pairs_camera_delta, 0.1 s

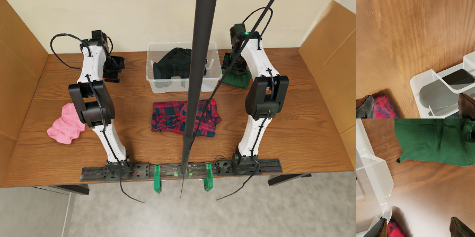R 256 -234 926, 6 19 98, 96 25 -11, 52. L -272 -207 911, 15 17 97, 17 -97 15, 71. Camera 893, 1 -46 -89

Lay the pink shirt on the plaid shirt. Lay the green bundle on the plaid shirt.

R: position x=+24 y=-13 z=+23 rotation rx=-2.1 ry=-0.4 rz=+1.2 grip=-1 | L: position x=-20 y=+6 z=-28 rotation rx=+1.7 ry=+0.7 rz=+3.4 grip=+1
